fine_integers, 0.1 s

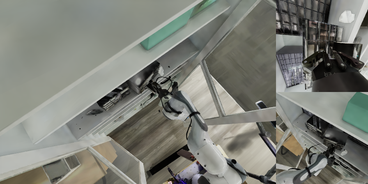R 834 -64 97, 94 10 -31, -30 -12 -95, 19. Camera 608 194 1124, 21 -13 -97, -54 -84 0
83445,-6353,9706,-15673,12963,-10304,1945

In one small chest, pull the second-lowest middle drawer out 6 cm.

83803,-6134,8863,-15748,13249,-10140,1996
